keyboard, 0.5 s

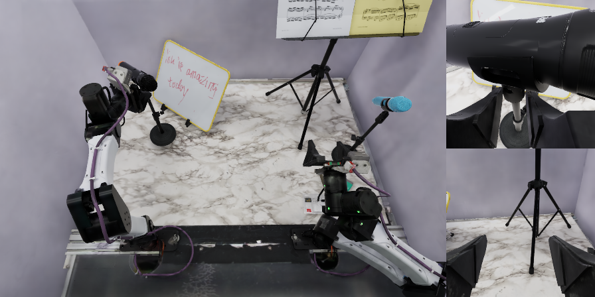R 294 635 376, 3 -26 96, 100 4 -2, 76. L -276 652 596, 44 14 89, 90 -3 -44, 27. Camera 949, -1 87 50, 100 1 0

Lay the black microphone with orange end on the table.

R> a65 r7 w16 i8 q8 l9 L> d58 r11 s27 i2 e13 j1 x27
